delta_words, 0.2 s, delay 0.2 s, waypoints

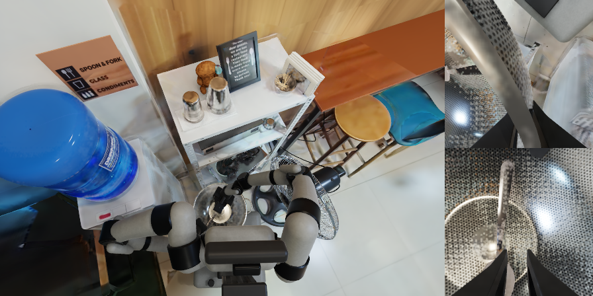R -14 1215 151, -40 82 -41, -85 -17 49, 18. L -100 1224 56, 19 91 36, -74 38 -55, 11. Camera 680, 1 93 36, 100 -1 0

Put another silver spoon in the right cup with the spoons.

R right 9 up 33 away 1 tipright 1 open 2 L right 0 tipaway 0 close 11
